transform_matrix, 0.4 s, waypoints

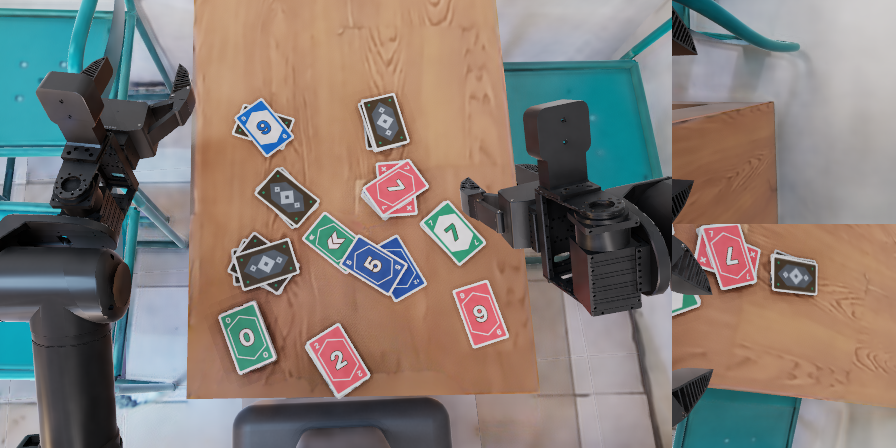R 393 -209 110, 56 12 -82, 22 -98 1, 61. L 578 232 118, 94 -15 -29, -15 -99 1, 94. Camera 189 -1 750, 24 -1 -97, -4 -100 0
right matrix: 0.800 0.216 0.560 0.393 0.182 -0.976 0.117 -0.209 0.572 0.008 -0.820 0.110; gripper: 0.061
left matrix: 0.291 -0.154 0.944 0.578 -0.032 -0.988 -0.152 0.232 0.956 0.014 -0.293 0.118; gripper: 0.094

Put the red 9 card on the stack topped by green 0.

right matrix: 0.968 0.245 0.053 0.250 0.245 -0.970 0.007 -0.204 0.053 0.006 -0.999 0.067
